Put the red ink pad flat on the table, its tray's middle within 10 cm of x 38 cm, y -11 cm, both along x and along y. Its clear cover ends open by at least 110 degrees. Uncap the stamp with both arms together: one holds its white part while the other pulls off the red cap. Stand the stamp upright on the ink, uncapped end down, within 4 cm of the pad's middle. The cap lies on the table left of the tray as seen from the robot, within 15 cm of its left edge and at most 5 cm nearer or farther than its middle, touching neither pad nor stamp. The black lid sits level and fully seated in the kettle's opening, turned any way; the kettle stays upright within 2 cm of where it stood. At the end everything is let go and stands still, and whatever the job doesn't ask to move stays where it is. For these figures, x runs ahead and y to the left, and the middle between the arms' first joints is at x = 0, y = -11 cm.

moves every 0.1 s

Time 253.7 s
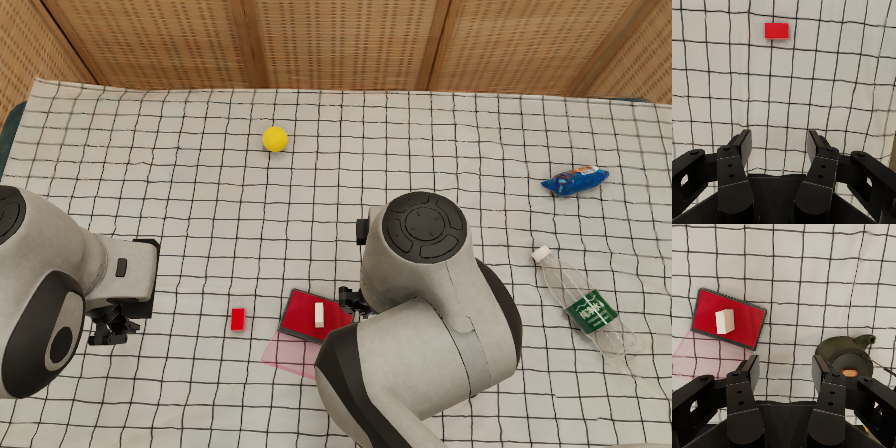C568 R516677286500600500600500502047e556549196 L425677288500600499501499400051e424550189

done
